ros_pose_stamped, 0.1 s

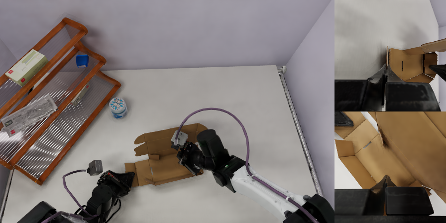R 301 -53 63, 33 69 -65, 88 -47 -5, 0. L 276 127 20, 86 -31 -40, 11 -67 74, 1. Camera 58 13 918, 46 -3 -89, -4 -100 1
right_pose: {position: {x: 0.3015, y: -0.0535, z: 0.0631}, orientation: {x: -0.782, y: -0.460, z: -0.348, w: 0.235}}
right_gripper: {position: 0.0000}
left_pose: {position: {x: 0.2760, y: 0.1271, z: 0.0202}, orientation: {x: 0.801, y: 0.245, z: 0.438, w: 0.326}}
left_gripper: {position: 0.0008}

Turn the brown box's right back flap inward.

right_pose: {position: {x: 0.3209, y: -0.0286, z: 0.0785}, orientation: {x: -0.732, y: -0.499, z: -0.386, w: 0.259}}
left_pose: {position: {x: 0.2770, y: 0.1298, z: 0.0195}, orientation: {x: 0.801, y: 0.249, z: 0.441, w: 0.319}}
left_gripper: {position: 0.0000}
